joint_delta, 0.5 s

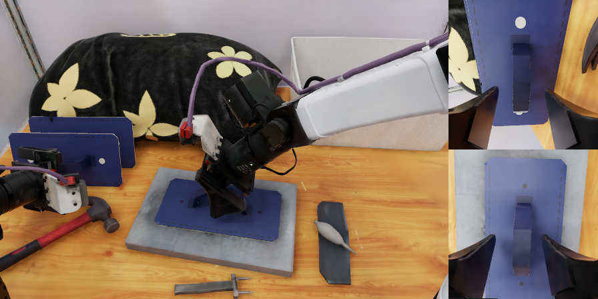R joints 42 101 60 -14 -27 -32, 256 12 62, 6 68 -73, 99 -11 -2, 65. L joints 21 74 11 31 39 101, 315 341 73, 84 -35 -42, -46 -2 -89, 66. Camera -155 -23 549, 75 4 -67, 3 -100 -2

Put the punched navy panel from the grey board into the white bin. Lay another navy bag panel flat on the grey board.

R500500505505507510501 L498500500502491495501
